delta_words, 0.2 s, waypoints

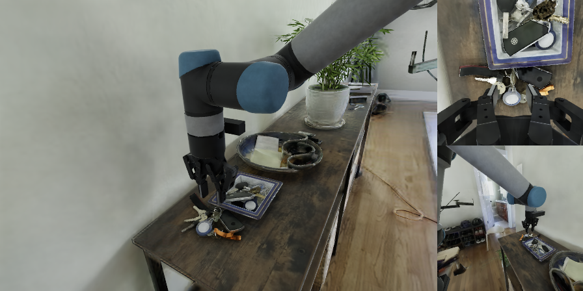R -41 330 449, -1 100 -1, 80 0 -60, 40. Camera 410, -3 43 90, 100 8 0

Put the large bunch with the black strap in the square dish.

R left 2 down 6 near 4 tipaway 1 ccw 1 tipright 1 close 1
